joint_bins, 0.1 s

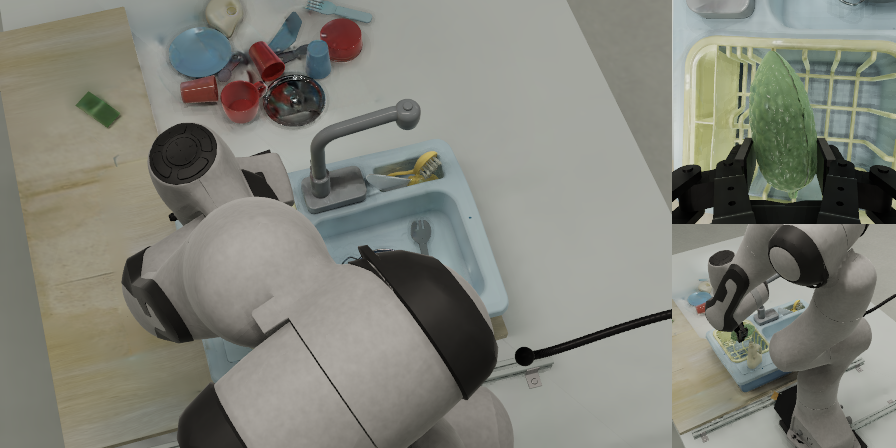R joints -11 -22 31 -169 2 157 59, 351 73 143, 17 -13 -98, -99 -6 -16, 39. Camera -243 109 1294, 45 -12 -88, -26 -96 0

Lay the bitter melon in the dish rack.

128 128 128 128 128 128 128 1
